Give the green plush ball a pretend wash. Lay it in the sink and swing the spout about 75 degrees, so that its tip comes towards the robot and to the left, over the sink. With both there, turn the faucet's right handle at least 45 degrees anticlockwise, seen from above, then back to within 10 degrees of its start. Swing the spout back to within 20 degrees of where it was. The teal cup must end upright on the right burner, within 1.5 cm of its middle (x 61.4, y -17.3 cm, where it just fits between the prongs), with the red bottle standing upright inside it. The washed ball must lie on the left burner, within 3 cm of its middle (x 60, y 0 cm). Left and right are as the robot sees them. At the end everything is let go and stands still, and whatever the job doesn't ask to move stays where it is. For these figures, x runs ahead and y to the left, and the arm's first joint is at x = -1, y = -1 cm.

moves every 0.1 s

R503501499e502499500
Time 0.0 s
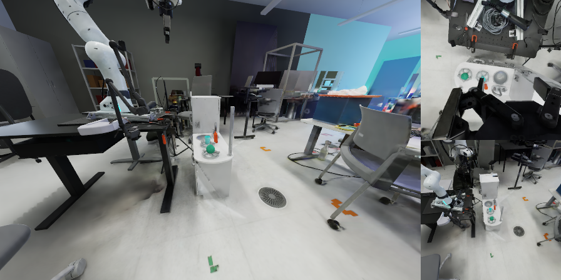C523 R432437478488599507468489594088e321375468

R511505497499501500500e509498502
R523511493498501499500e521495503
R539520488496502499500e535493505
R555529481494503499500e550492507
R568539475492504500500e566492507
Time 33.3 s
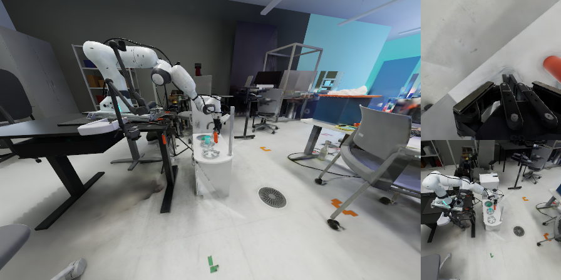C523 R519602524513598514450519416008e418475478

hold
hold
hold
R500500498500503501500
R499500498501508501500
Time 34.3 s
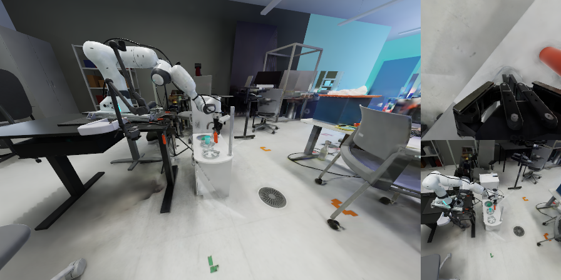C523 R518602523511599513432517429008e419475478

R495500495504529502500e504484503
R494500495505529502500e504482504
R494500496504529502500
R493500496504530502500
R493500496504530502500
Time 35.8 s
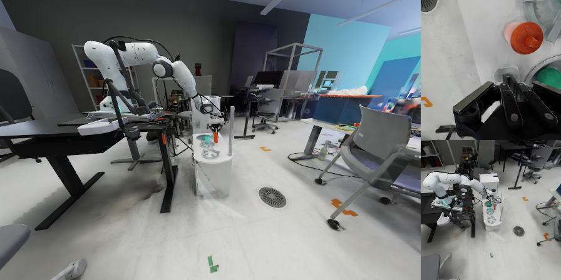C523 R514602521511599513401511502009e420467481

R497500500501507499528
R497500500501506499528
R497500499501505499526
R498499497500504499517
R498499495500503499507
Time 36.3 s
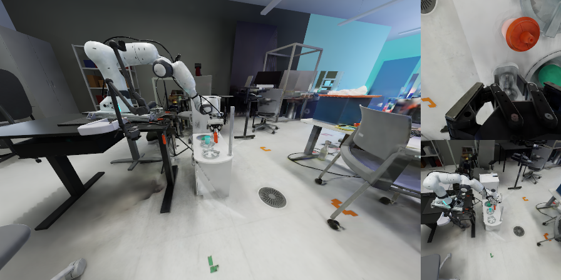C523 R514603522512598514401511507037e420467482

R498497495
R498496497
R499495498
R499495500
R499497500
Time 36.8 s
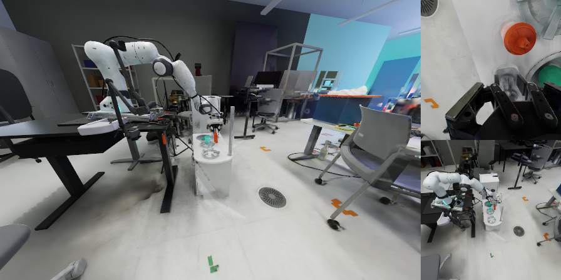C523 R514602521513598513401512508037e420465482

hold
hold
R500502500
hold
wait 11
R500502500
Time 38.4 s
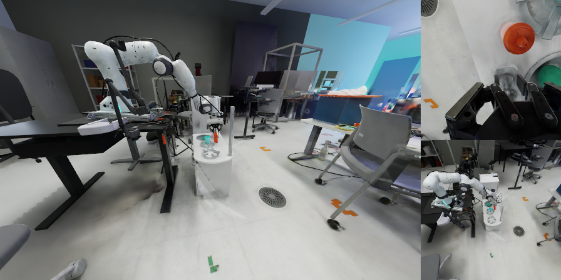C523 R513602520513598513401512508037e420465482

R500502500
hold
hold
hold
hold
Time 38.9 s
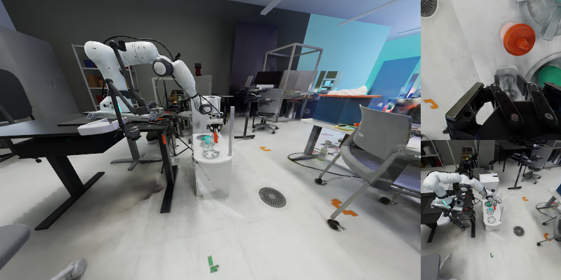C523 R513602520513598513401512508037e420465482

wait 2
R499491501501504501500
R499482501501507502500
R499466500502514503500
R498450499503520504500
R494438498503523506500
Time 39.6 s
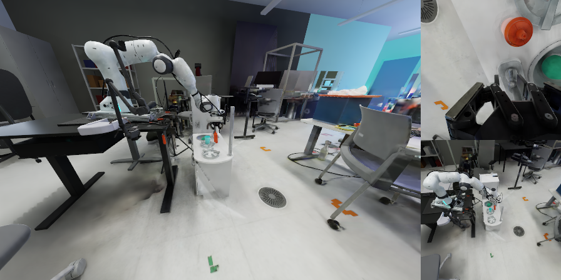C523 R516595522514598515403510522037e421460482

R489432497503525507500
R485432495503526508500
R482435493502527508500
R477447495502527508512
R475457496501527508512
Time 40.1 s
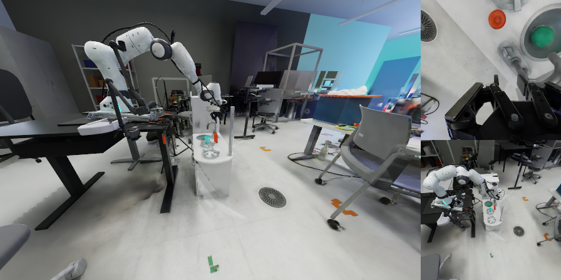C523 R517574524512598518414501552043e420442482

R472473501501527508510
R471483505501528508500
R471490509500528507500
R472493510500528507500
R475493510500528506500
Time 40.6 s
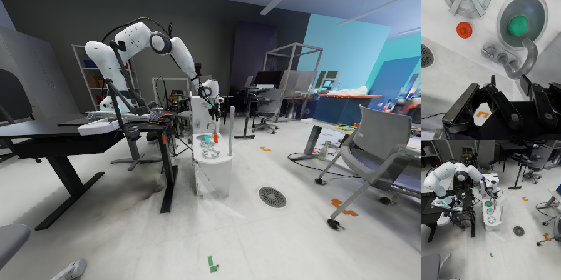C523 R509570530508598519436490576049e418435486

R477492509500528505500
R479492508500528505500
R479492507500528504500
R482500505500526504500
R484507502500523503500
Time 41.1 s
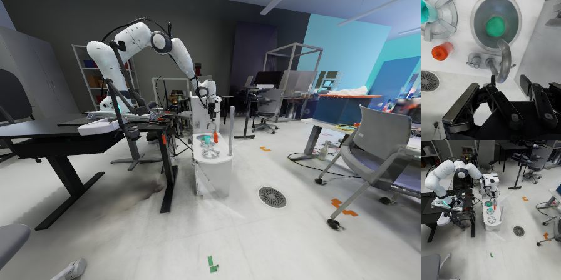C523 R503570537505598520462484591049e416433492

R488510498499518502500
R492512494499513500500
R496513492498509499500
R499513492498507499500
R500512492498506499500
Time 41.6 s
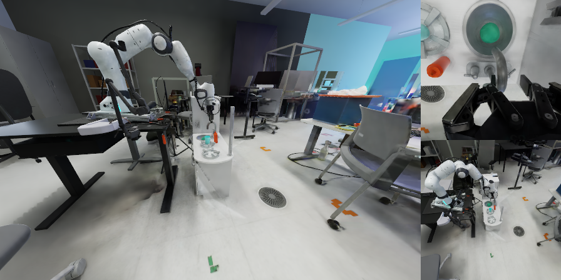C523 R499575538504598520475482595049e416434494

R502509493498505498500
R504508494498504498500
R505508495498504497500
R505507495498504497500
R505506495498503497500
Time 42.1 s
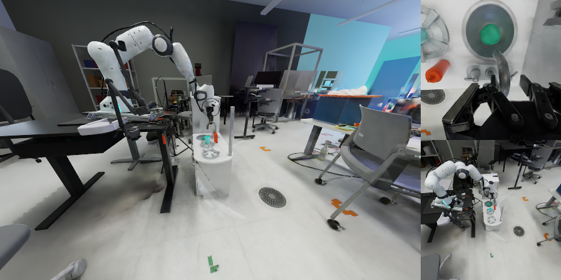C523 R499578538504598519477482596049e417436494

R505504495498503498500
R506503494499503498495
R506502494498503498495
R505501494498503498491
R504501494498503498495
